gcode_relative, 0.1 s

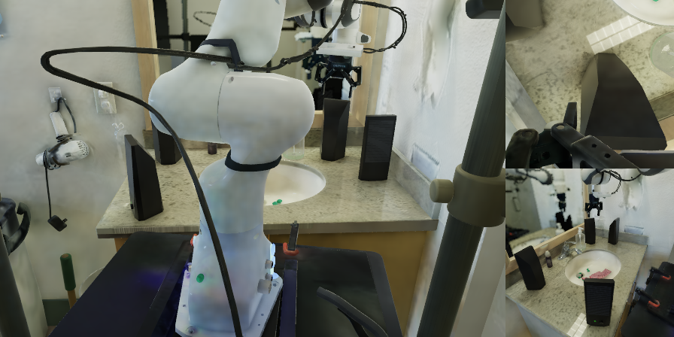R 726 -207 233, 1 3 -100, 25 97 3, 87. Camera -564 -122 526, 90 14 -40, 15 -99 0

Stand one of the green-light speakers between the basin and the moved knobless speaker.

G91 G1 X0.8 Y1.3 Z-0.1 A0.0 B0.0 C-0.4 S87.6
